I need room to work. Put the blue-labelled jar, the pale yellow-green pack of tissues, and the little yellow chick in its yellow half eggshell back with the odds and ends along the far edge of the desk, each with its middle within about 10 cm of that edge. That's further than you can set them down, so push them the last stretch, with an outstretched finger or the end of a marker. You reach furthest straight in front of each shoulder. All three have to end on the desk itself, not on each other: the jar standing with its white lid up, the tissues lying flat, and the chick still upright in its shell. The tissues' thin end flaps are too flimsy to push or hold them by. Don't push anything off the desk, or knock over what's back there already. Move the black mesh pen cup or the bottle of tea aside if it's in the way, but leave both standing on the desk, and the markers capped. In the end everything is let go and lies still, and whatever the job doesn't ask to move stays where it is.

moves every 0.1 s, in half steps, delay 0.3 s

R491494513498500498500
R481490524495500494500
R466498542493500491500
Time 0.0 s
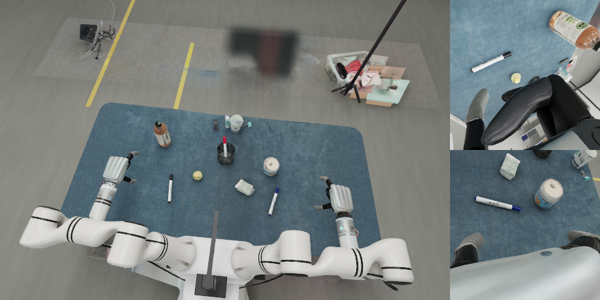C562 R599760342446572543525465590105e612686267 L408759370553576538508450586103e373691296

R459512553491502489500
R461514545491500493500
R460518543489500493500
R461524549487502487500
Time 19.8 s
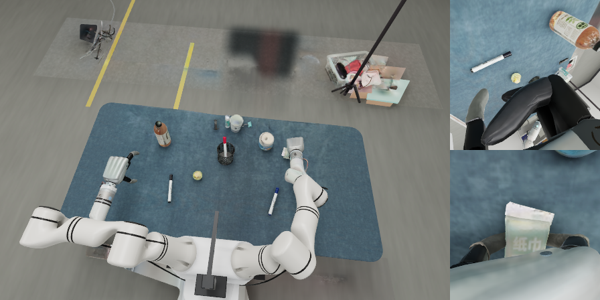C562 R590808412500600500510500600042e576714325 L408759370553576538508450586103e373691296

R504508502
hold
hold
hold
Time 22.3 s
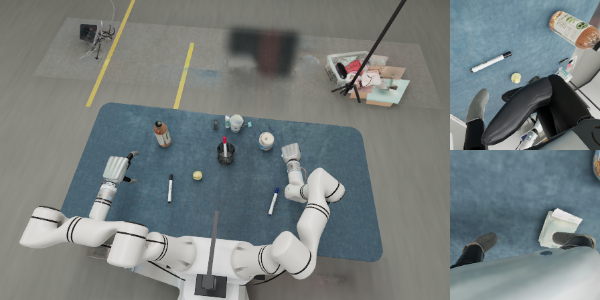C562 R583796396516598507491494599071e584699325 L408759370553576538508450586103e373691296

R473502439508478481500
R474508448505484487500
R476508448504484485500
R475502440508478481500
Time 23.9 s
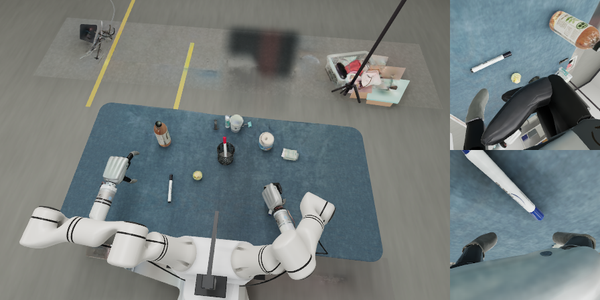C562 R565799353548577542439495579071e583724314 L408759370553576538508450586103e373691296

R481512458501490494500e516522460
R486510467502494496500
R487508473502494496500
R490504485
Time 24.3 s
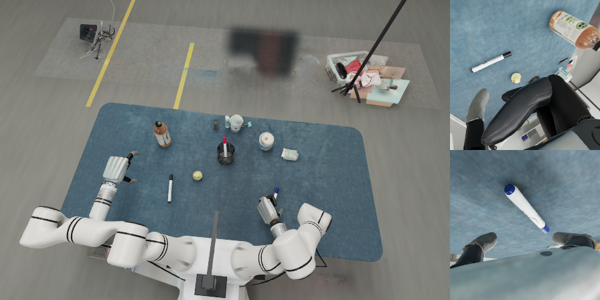C562 R560801342549572549431498572071e583732307 L408759370553576538508450586103e373691296

R495506490502498498500e514504478
R495508490502498498500e515504474
R495510489500498500500
R495508490502496498500
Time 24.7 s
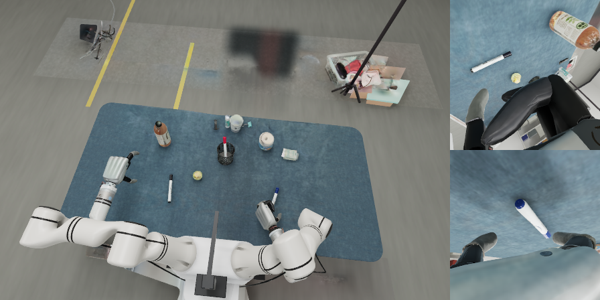C562 R558802337550570551429499570071e583734303 L408759370553576538508450586103e373691296

R493510489
R493510489
R495508492e508502485
R498504496e511498489
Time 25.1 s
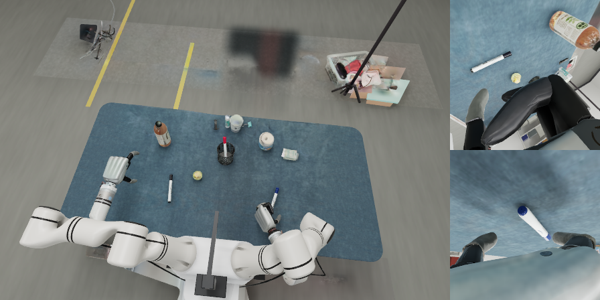C562 R557804335550568553428500569071e585736299 L408759370553576538508450586103e373691296

hold
hold
hold
R498510500500498500465
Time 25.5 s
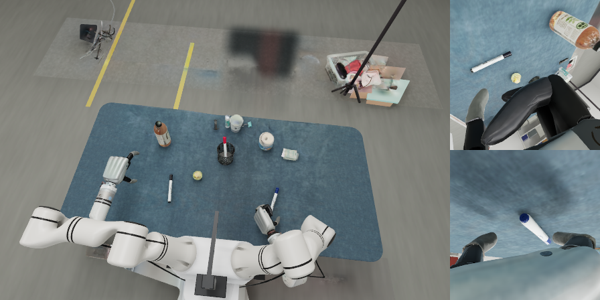C562 R557806334550569553427500569071e585736297 L408759370553576538508450586103e373691296

R500520502500498500465
R500524502500500500485
R500516502
R498514500
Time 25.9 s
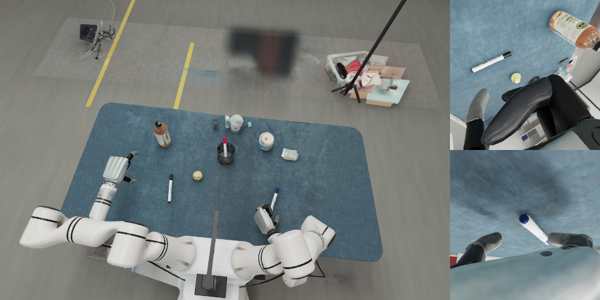C562 R557807334550568553427500568049e585737297 L408759370553576538508450586103e373691296

R500514500
R500514500e506502485
R500512500e508500485
R500510500
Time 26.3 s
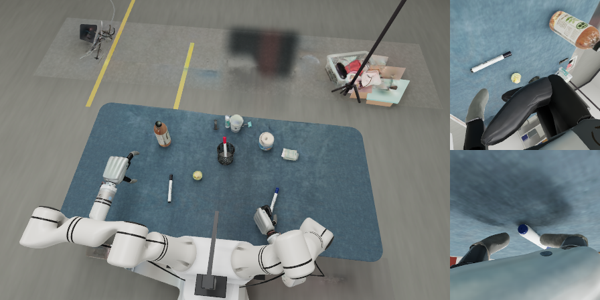C562 R557810335550568554427500568039e584738295 L408759370553576538508450586103e373691296

R500508500
R498506500
R498506500
R498506498
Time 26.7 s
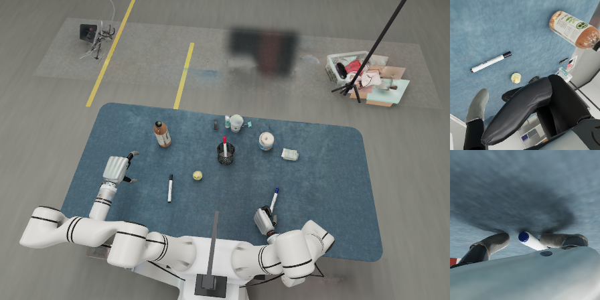C562 R557812335550568553427500568039e585739293 L408759370553576538508450586103e373691296

R498506498
R498506498
R498506498
R498506498
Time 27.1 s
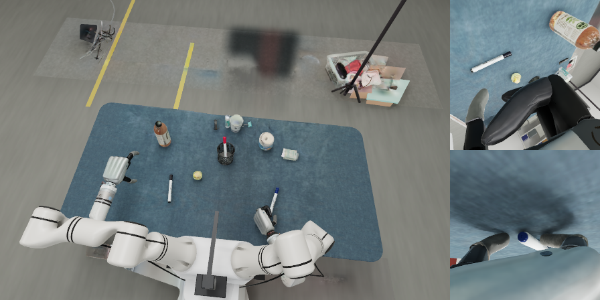C562 R557812335550568554427499568039e584739292 L408759370553576538508450586103e373691296

R498506498
R498506498
R498506498
R498506498
R498506498
R498506498
R498506498
R498500498498498500492
R498496498498498500492
R498496498498498500484
R498498498500498500484
R498500498500498500486
R498500498500500500489
R498500498500500502492
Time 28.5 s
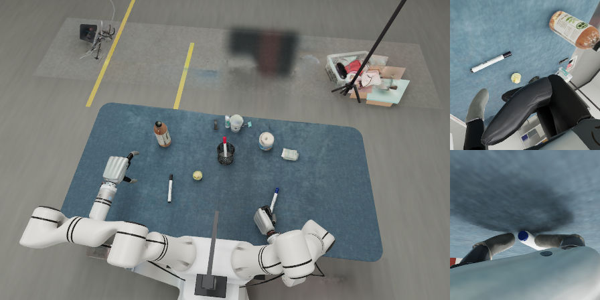C562 R557812335550568554427500568022e585739293 L408759370553576538508450586103e373691296

R498500498500500502495
R500500500500500500495
hold
hold
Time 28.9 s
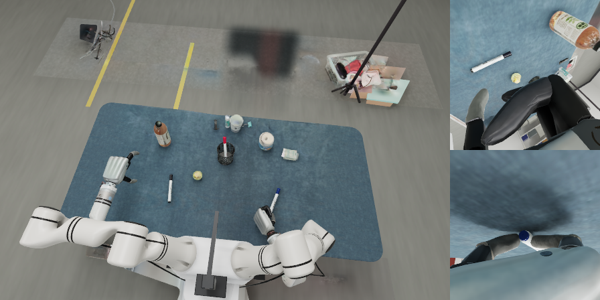C562 R557812335550568554426500568013e585739293 L408759370553576538508450586103e373691296

R493486509499504508490
R488472515500508516491
R483462532501514526491
R477462543499516532491
R477462547500518534491
R481466546500518534491
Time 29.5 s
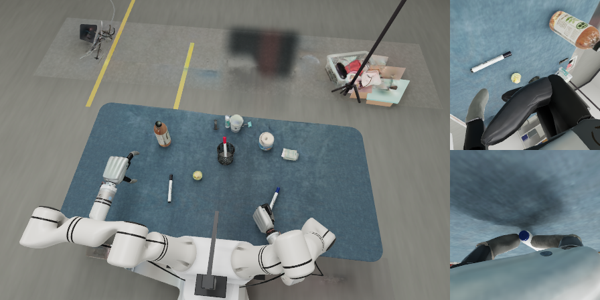C562 R555809337546572552429495570013e585737295 L408759370553576538508450586103e373691296

R483468544499518532491
R485470544499518532491
R484472542500518534491e510490503
R488472542500518534491e510490501
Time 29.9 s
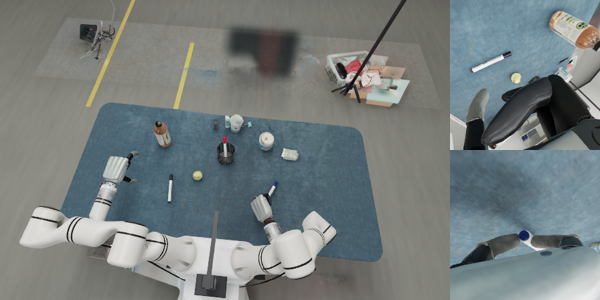C562 R550802345533582546442479579013e586735299 L408759370553576538508450586103e373691296

R490470539498518534491
R492470539498518532491
R492472539500518534491
R494474539500518534491
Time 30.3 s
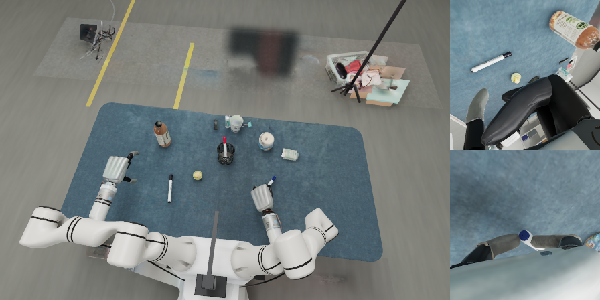C562 R547796354517589542459468585013e587733301 L408759370553576538508450586103e373691296

R498474538499518532491
R500472538499518532491
R502474536500518534491
R502476536500518534491
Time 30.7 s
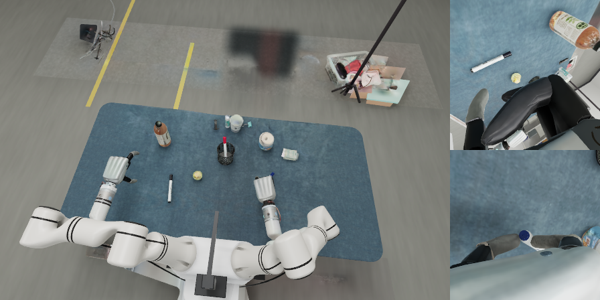C562 R546791361499592540479461590013e588731302 L408759370553576538508450586103e373691296

R504476536498518532491
R506476538498518534491
R508478537500518534491
R508480535499518532491
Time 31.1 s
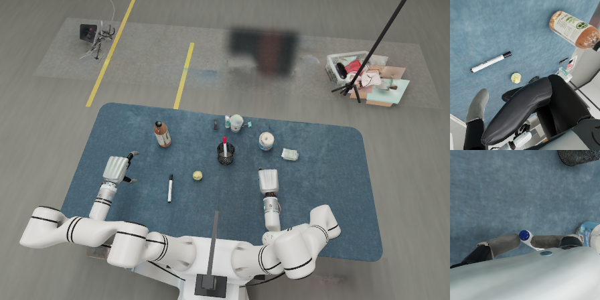C562 R546786368482590540501459591013e589729302 L408759370553576538508450586103e373691296

R510480535498518532491
R512480535498518534491
R514482535500518534491
R514484535500518534491
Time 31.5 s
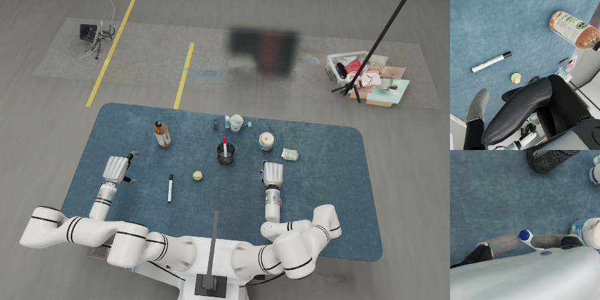C562 R547782375466584542522463590013e590728302 L408759370553576538508450586103e373691296

R516486534500518534491
R518488536499520532491
R518492536498520532491
R516492536498518534491
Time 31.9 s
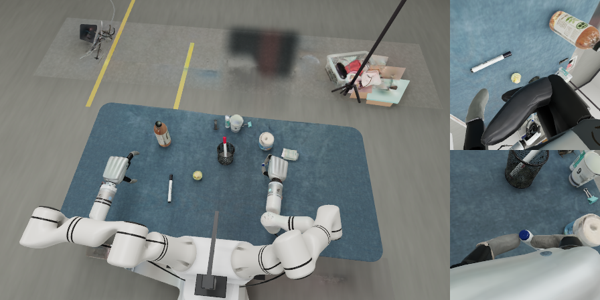C562 R549779382451574547541472587013e591728302 L408759370553576538508450586103e373691296

R516494536500518534491
R518496536499518532491
R513500523500510520491
R510500521500508514491
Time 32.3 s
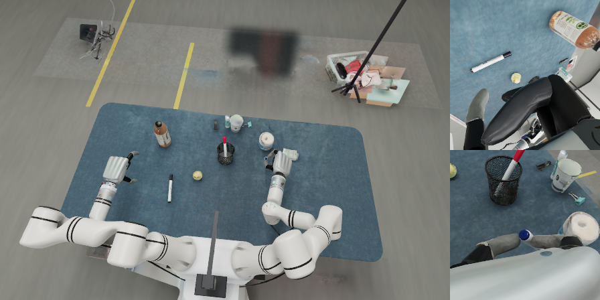C562 R552777389441561553558486580013e591728301 L408759370553576538508450586103e373691296

R510504521500508516491
R509502523500508516491
R508502517500508514491
R505498511501506508491
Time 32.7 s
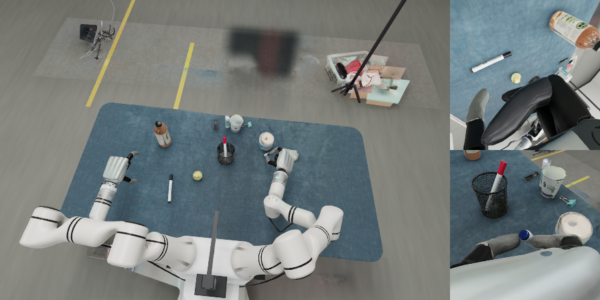C562 R554778394437552558566496575013e591729301 L408759370553576538508450586103e373691296

R503502510499504506491
R503504512499502508491
R505504513501504508491
R507506513501504508491
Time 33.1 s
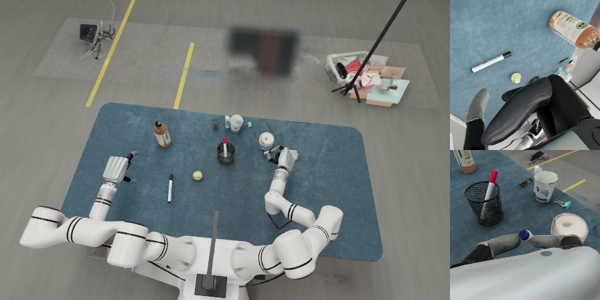C562 R556778397436547561569501572013e590729301 L408759370553576538508450586103e373691296

R505504510501504506491
R502500504
hold
hold
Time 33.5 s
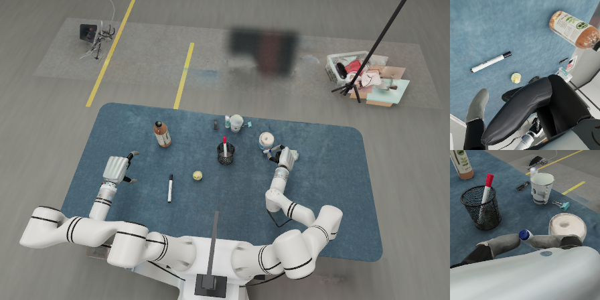C562 R556779399435544562570505571013e590730302 L408759370553576538508450586103e373691296

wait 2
R505508513
R511518525
R512514535
R509504541500498498491
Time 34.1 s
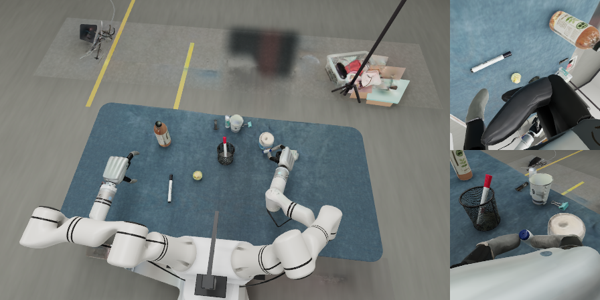C562 R557780400435543563571505570013e589730302 L408759370553576538508450586103e373691296

R503500528
R505500524
R507500525
R505498528
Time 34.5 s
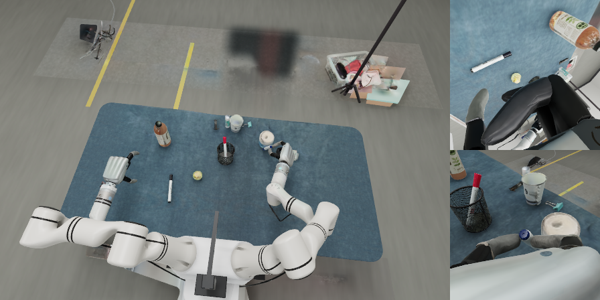C562 R558782406435543562571505571013e587729305 L408759370553576538508450586103e373691296

R502498516500500498491
R502500514
R502500514
R504500516
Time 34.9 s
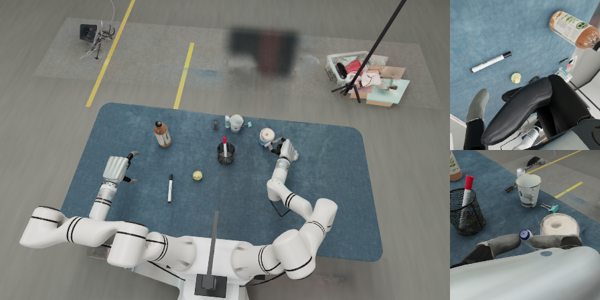C562 R559782411435544562570505571013e586728308 L408759370553576538508450586103e373691296

R504500514
R504500514
R502500514
R501500510
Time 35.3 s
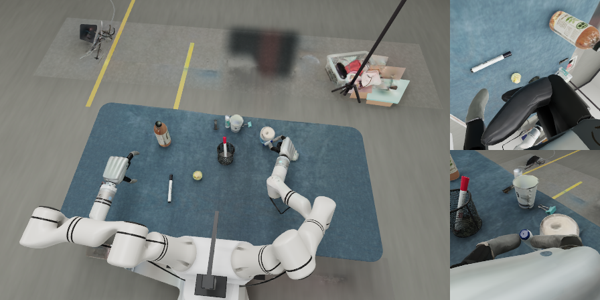C562 R560782414435544562571504571012e585728310 L408759370553576538508450586103e373691296

hold
hold
hold
hold
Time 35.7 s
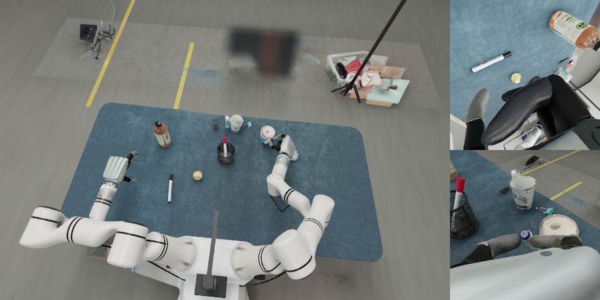C562 R560782416435544562570504571012e584727311 L408759370553576538508450586103e373691296

R510496495
R517494488
R515496512500500496492
R508500539499498494492
R501498548501498494492
R502500538
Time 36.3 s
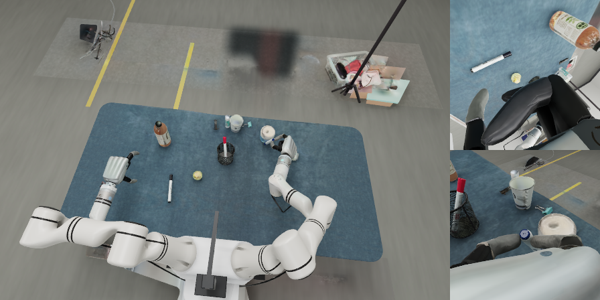C562 R562781416435544562571504571012e585727310 L408759370553576538508450586103e373691296

R501500530500498496492
R502500518
R502500516
R502500516
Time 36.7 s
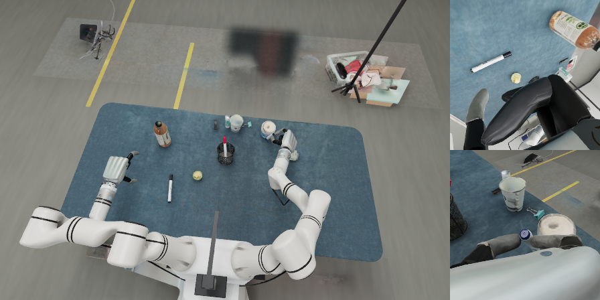C562 R563781424436546562570502571012e580726315 L408759370553576538508450586103e373691296

R502498516502500498492
R502500514
R500500514
R500500514500498498492
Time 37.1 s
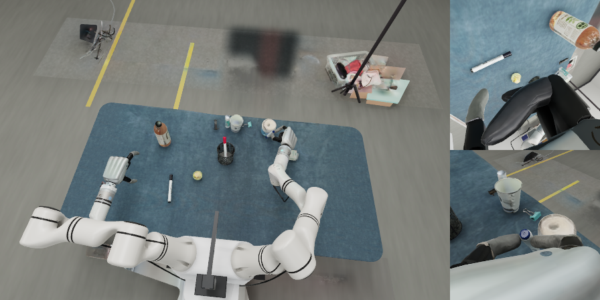C562 R563781427437547561570501572012e578725317 L408759370553576538508450586103e373691296

R501500512
R501500506
hold
hold
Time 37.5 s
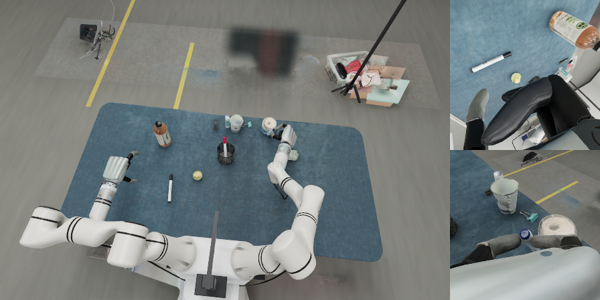C562 R563781430437547561570500572012e576725319 L408759370553576538508450586103e373691296

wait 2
R498488484
R497476468500500498492
R507476451500502496492
R512480442500504496492
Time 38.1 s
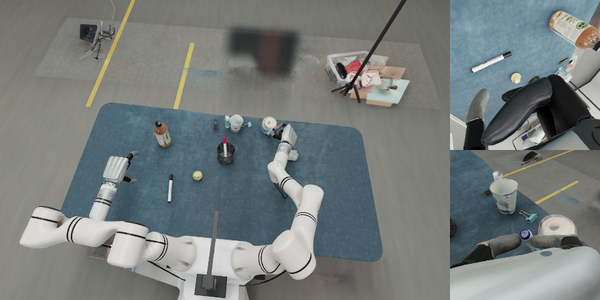C562 R563781430437548561569500572012e576725318 L408759370553576538508450586103e373691296

R521486435499504494492
R525490433499504494492
R521494449
R521496449499502494492
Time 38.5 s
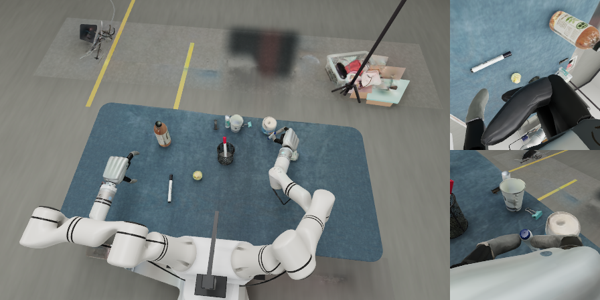C562 R564776420439549562570498571012e584724313 L408759370553576538508450586103e373691296

R526498441499502492492
R533502436499504492492
R531502438499504492492
R533502436499504490492
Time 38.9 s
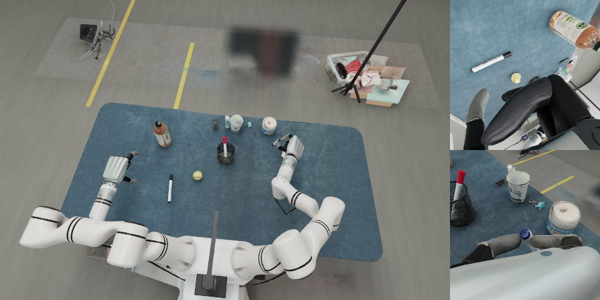C562 R568775409442552563572496570012e591723307 L408759370553576538508450586103e373691296

R532504442499504492492
R531508448499502494492
R529510455499502494492
R524510465
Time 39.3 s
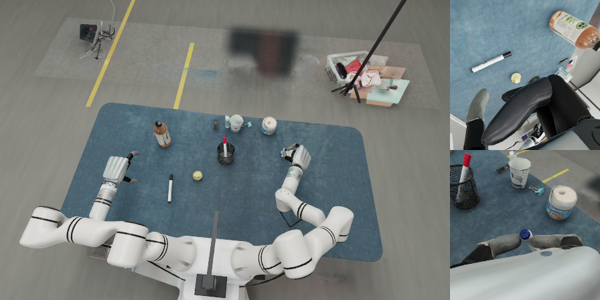C562 R575775397447555565573492567012e596724298 L408759370553576538508450586103e373691296

R520514478
R518516484500500498492
R521518486
R513510493
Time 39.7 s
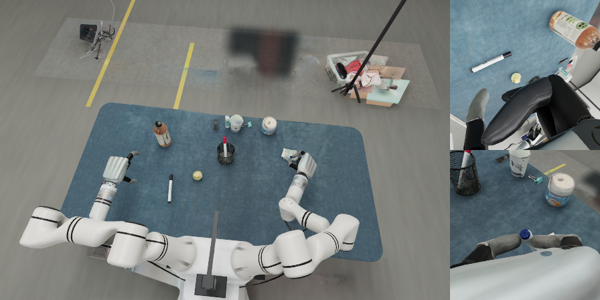C562 R580777389450556565574489566012e599724292 L408759370553576538508450586103e373691296

R508510501e499498508
R503512506500500498492
R503514508
R503512506
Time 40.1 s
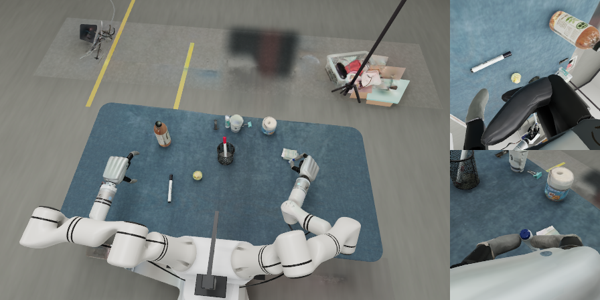C562 R583779387450557565574489566012e600724290 L408759370553576538508450586103e373691296

R503512508
R501512508
R500506504
hold
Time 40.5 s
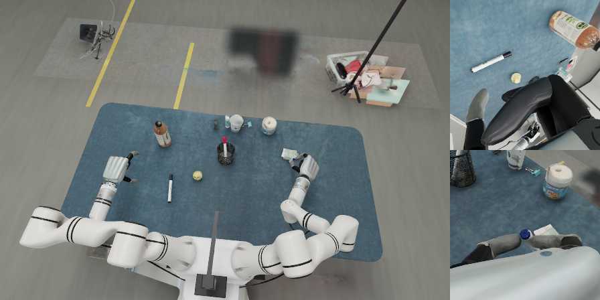C562 R584781389451557566574488566012e599724292 L408759370553576538508450586103e373691296

hold
hold
R503502510
R504502522
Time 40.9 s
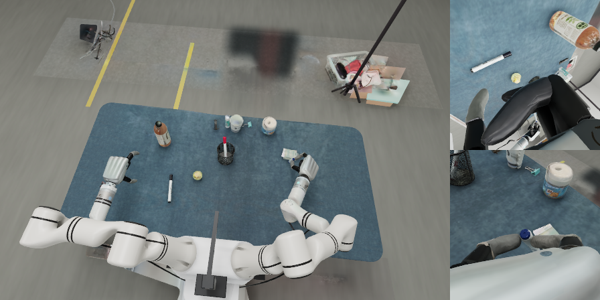C562 R584782390451557565574488566012e598725293 L408759370553576538508450586103e373691296

R508500537
R509500545
R509500547
R509500547
R509500545498502500492
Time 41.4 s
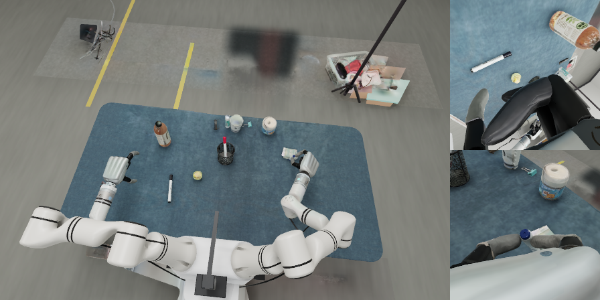C562 R586782395451558565574488566012e597724296 L408759370553576538508450586103e373691296

R506500538
R503500530
R504502516
R504500514
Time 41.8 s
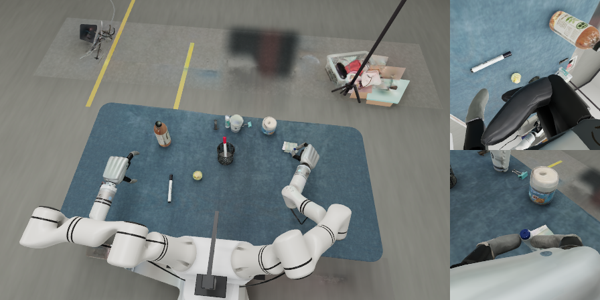C562 R587782404451558565574488566012e595723301 L408759370553576538508450586103e373691296

R502502514
R502500516
R504502514
R504500514
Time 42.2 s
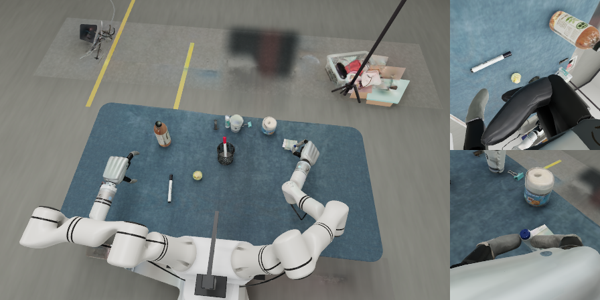C562 R588782408451558565574488566012e593723304 L408759370553576538508450586103e373691296

R502500514
R501500510
R500502504
hold
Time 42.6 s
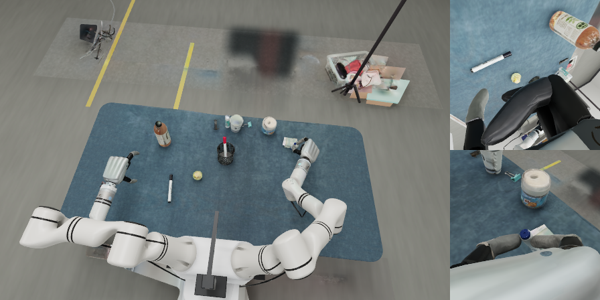C562 R589782411451558565574488566012e592723306 L408759370553576538508450586103e373691296

hold
hold
hold
R492500499
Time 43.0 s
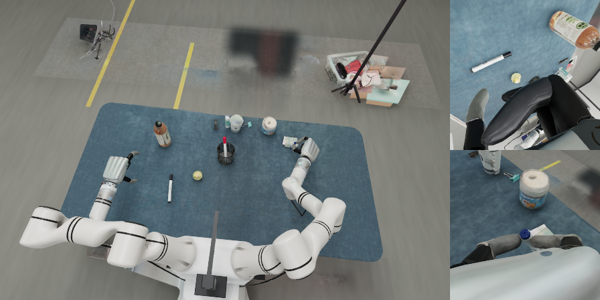C562 R589782412451558565574488566012e591723307 L408759370553576538508450586103e373691296

R486498498
R492498517
R504500538
R513500549
R513500549
R511500543502500502492
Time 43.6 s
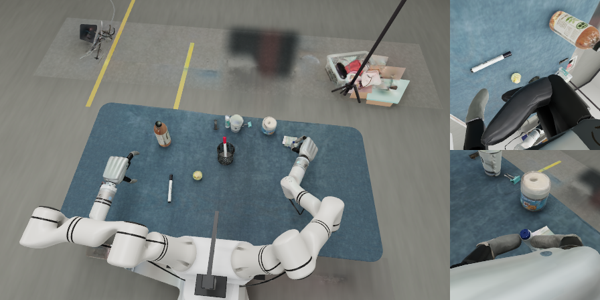C562 R588782414451558565574489566012e590723308 L408759370553576538508450586103e373691296

R510500535
R509502527
R504500518
R502500514
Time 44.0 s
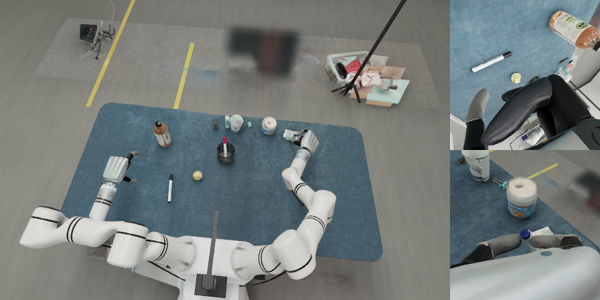C562 R590782423451557566575489565012e585723314 L408759370553576538508450586103e373691296

R504500514
R504498516
R504500514
R502500514
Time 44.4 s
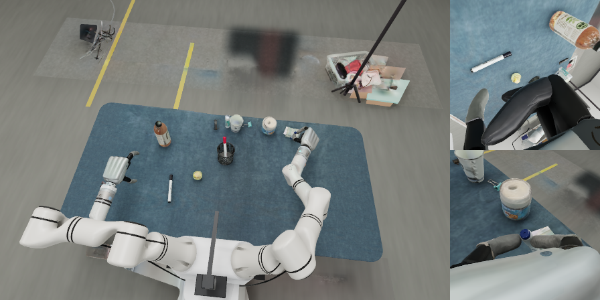C562 R591783427451557566575489566012e581723316 L408759370553576538508450586103e373691296

R504500514
R503500512
R501500506
hold
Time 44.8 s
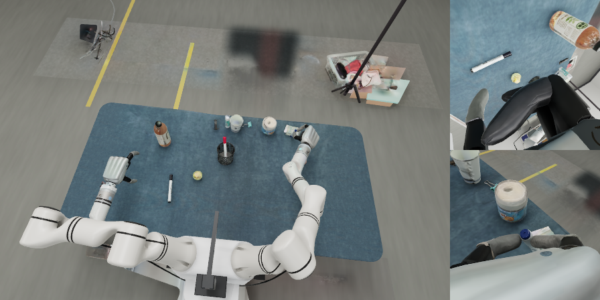C562 R592782430451557566575489566012e578723318 L408759370553576538508450586103e373691296

hold
hold
hold
R488494479499494492492
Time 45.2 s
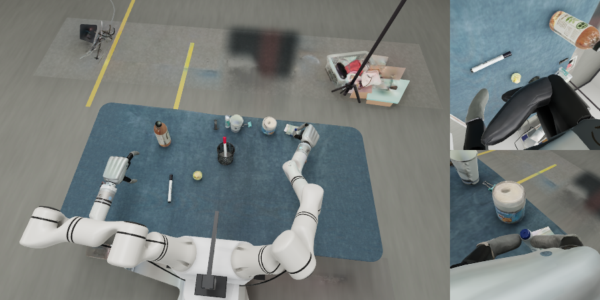C562 R592782431451557566575489566012e577723319 L408759370553576538508450586103e373691296

R475488458500490484492
R470490443502486478492
R463496440501482474492
R473500457502486482492
R473502457502486480492
R470504447501482470492
